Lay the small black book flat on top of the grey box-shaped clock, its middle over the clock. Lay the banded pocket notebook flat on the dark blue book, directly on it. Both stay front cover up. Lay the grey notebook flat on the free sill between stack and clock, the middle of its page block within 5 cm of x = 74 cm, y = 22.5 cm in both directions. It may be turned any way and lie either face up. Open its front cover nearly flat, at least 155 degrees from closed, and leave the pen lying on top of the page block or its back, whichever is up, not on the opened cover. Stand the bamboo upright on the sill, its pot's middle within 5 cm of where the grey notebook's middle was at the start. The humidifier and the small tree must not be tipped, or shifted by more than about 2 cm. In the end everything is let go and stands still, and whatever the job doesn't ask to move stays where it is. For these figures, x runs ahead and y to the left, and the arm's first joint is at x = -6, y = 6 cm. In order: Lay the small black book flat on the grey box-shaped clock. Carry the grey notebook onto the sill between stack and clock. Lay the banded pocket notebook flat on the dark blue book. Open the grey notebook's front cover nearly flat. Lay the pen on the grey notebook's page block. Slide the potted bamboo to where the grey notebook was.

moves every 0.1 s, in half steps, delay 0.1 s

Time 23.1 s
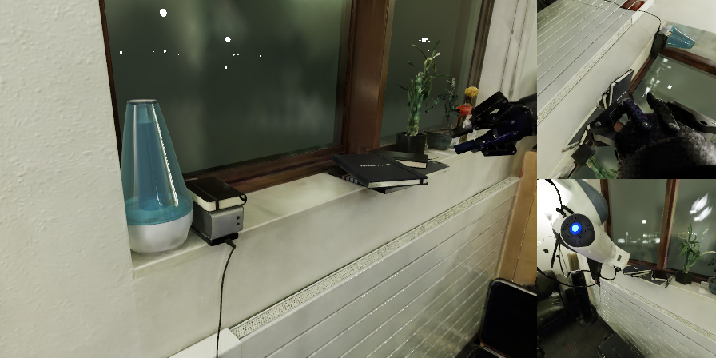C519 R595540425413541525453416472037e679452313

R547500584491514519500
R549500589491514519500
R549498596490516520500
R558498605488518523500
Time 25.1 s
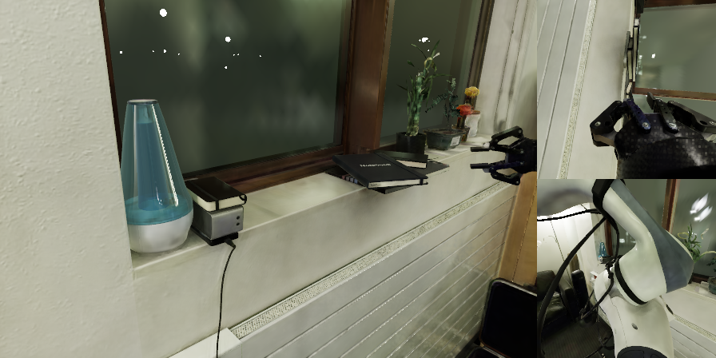C519 R624557460408515536486401503037e678465349

R515516569500508506500
R514514565502508506500
R514514563502508506500
R514514563502508506500
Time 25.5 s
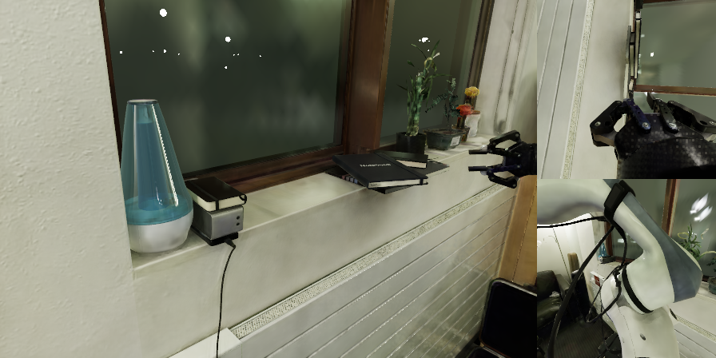C519 R625559464408513537488401504037e677468353

R514512558502508506500
R513508555502506506500
R512504551501506504500
R511502549501506504500
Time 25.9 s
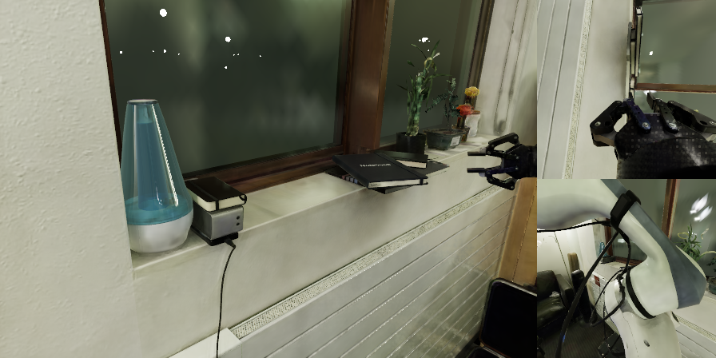C519 R625561465408512538489401505037e677469354

R509500548503506503500
R510502545503506503500
R508502539
R505502528
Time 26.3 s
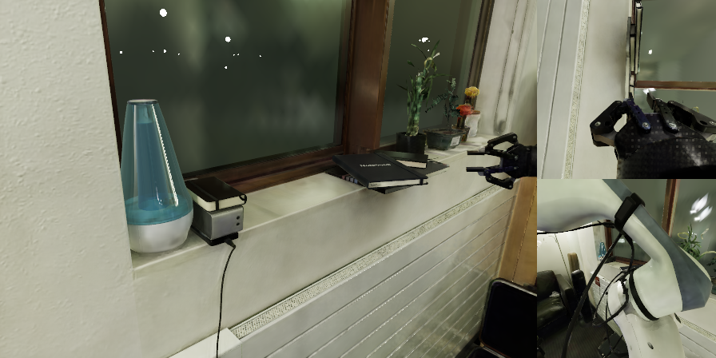C519 R626561469409511540490401505037e677471356

R501500516
R498496507
R498494501
R499494496
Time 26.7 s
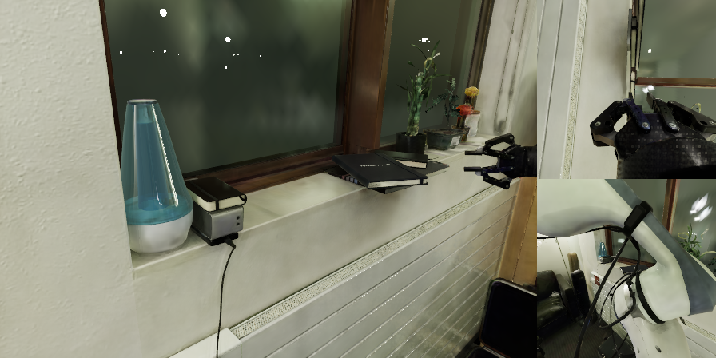C519 R626561472409510541491401504037e677472358

R499496496
R501498496
R501498496
R501498496
R501498496
R501498496
R501498496
R501498496
R501498496
R501498496
R501498496
R501498496
R501498496
hold
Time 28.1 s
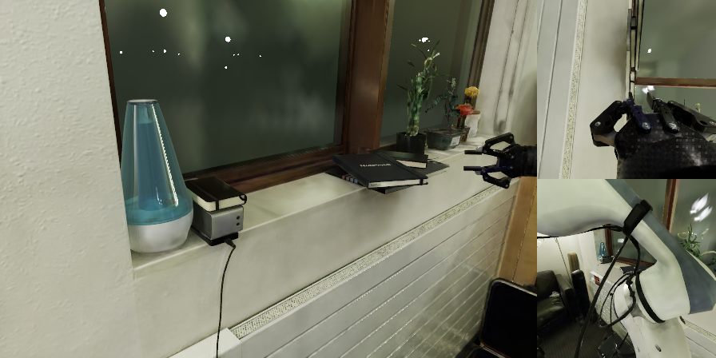C519 R626561471409510541491400504037e677472358

hold
hold
hold
hold
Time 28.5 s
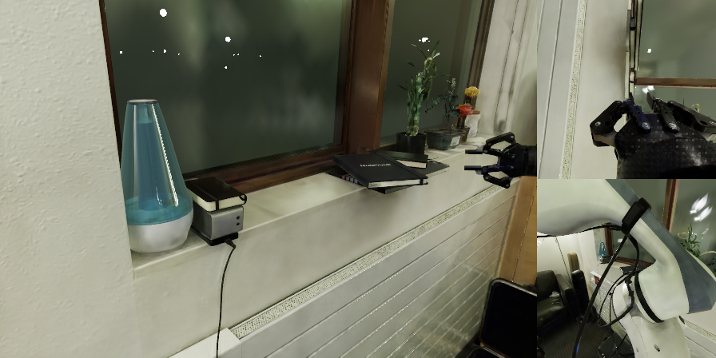C519 R626561471409510541491400504037e677472358

R487518506501500504500
R475536512505500509500
R462550518507500515500
R457562524509498516500
R453556532510498512500
R452544540509498508500
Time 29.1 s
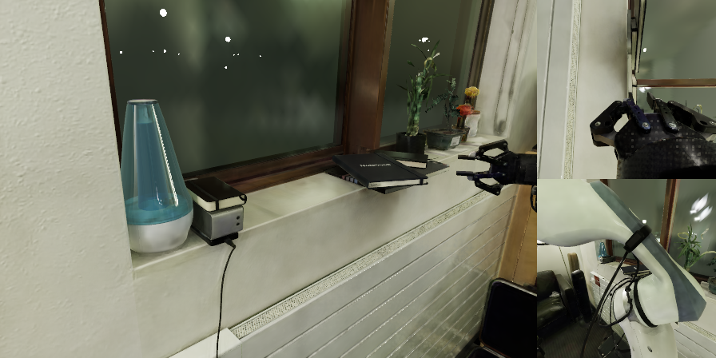C519 R620566471409503541498400503037e676476361

R453526544508498504500
R456514541507498502500
R461512537506500500500
R472514530
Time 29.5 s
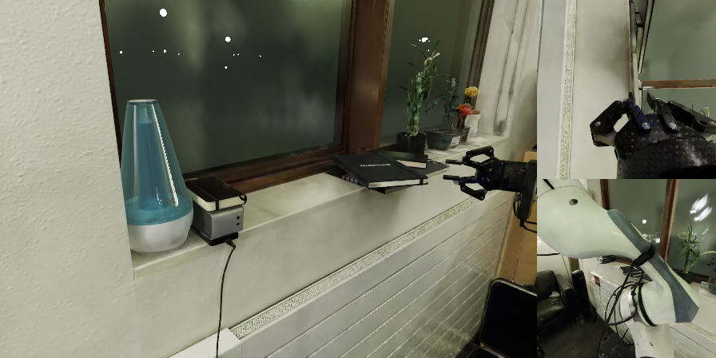C519 R614567474409499541501400502037e675480365

R476518529
R477522526
R475522527
R473522527
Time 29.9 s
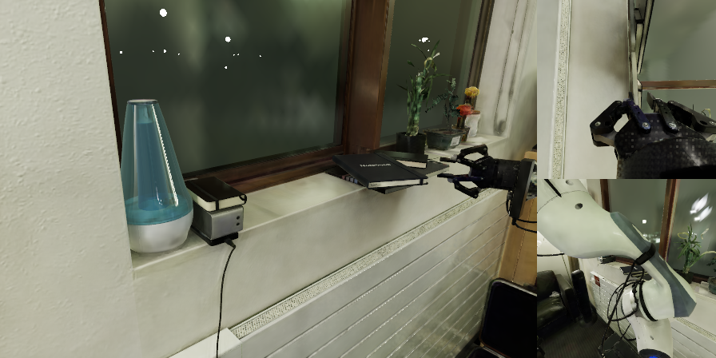C519 R612567476409499541502400501037e674481365

R473522527
R475522527
R481522525
R486522521
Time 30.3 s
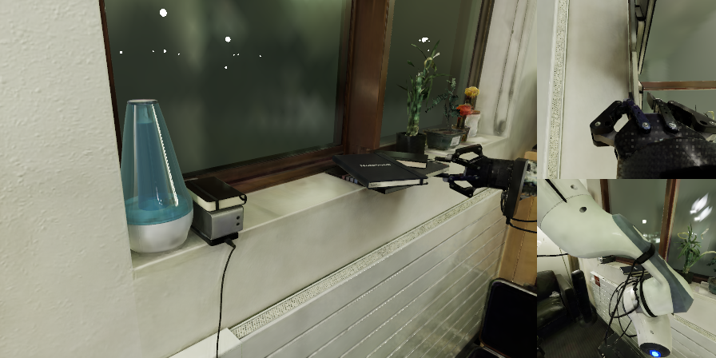C519 R609567477409499541502400501037e673482366

R490522520
R491522519
R491522519
R491522519
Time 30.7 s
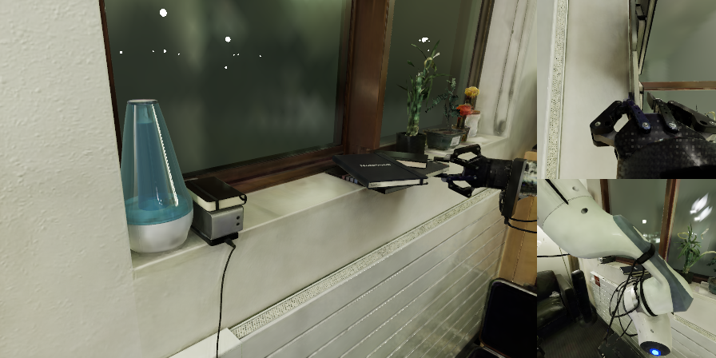C519 R609567477409499541501400501037e673482366

R492520515
R493514511
R498508507
R501502504
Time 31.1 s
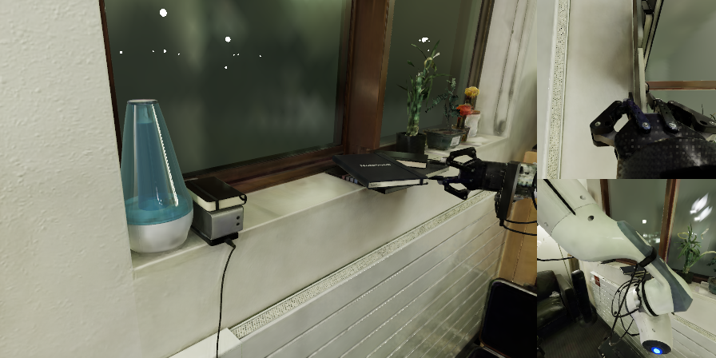C519 R608569479409500541501400501037e672484368

R504498501
R504496499
R503496497
R501496496
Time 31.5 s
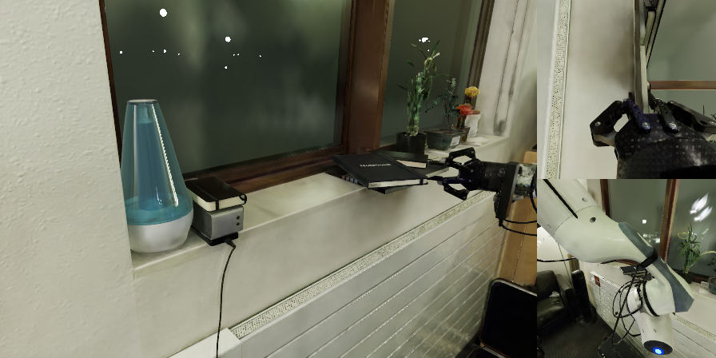C519 R608570480409500541500400500037e671485368

R498496494
R498496494
R501496496
R501496496
R503496495
